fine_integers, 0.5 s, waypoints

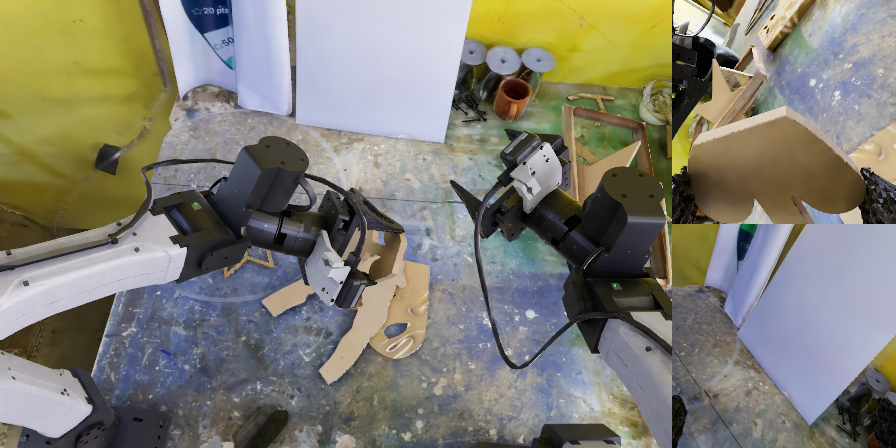R 336 -183 259, 75 64 -18, 66 -68 33, 93. L 219 -60 213, 5 -89 -45, -58 34 -74, 78. Camera -79 -32 834, 47 4 -88, 9 -100 0
33628,-18303,25926,-19537,-11301,-18445,9323,21902,-6013,21273,7806,-23321,14585,7794

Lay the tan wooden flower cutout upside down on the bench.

31030,-14154,25007,-15982,-13884,-19344,9388,17835,-1238,28495,5144,-21031,18686,3733
